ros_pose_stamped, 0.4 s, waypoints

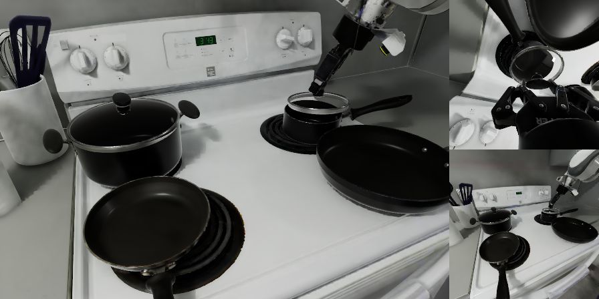R 676 48 140, 31 25 -92, -49 87 8, 64. Camera 201 574 390, 74 -41 -54, -49 -87 -2
pose: {position: {x: 0.6761, y: 0.0483, z: 0.1402}, orientation: {x: -0.241, y: 0.949, z: 0.086, w: 0.183}}
gripper: {position: 0.0636}

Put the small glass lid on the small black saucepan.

pose: {position: {x: 0.6804, y: 0.0498, z: 0.1264}, orientation: {x: -0.241, y: 0.949, z: 0.084, w: 0.184}}
gripper: {position: 0.0237}
